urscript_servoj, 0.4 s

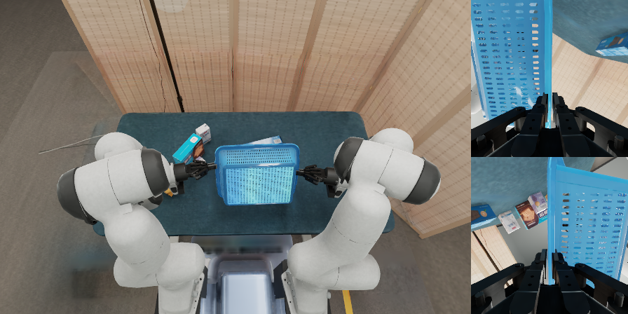R joints -8 21 -28 -140 70 78 -1, 393 -240 180, 18 98 -8, -86 20 47, 6. L joints 6 8 14 -153 -84 89 -92, 399 132 215, 25 -97 -5, 85 24 -48, 6. Camera -102 34 1125, 52 0 -86, 1 -100 0
servoj([-0.1358, 0.3742, -0.4827, -2.4422, 1.2187, 1.3659, -0.0173]) # right
rq_move(236) # right
servoj([0.1080, 0.1456, 0.2523, -2.6634, -1.4659, 1.5457, -1.6143]) # left
rq_move(237) # left

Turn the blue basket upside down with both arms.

servoj([-0.0503, 0.3567, -0.4917, -2.3704, 1.1492, 1.5061, 0.4691]) # right
rq_move(255) # right
servoj([0.0662, 0.0689, 0.2217, -2.7791, -1.6595, 1.7481, -1.9759]) # left
rq_move(255) # left
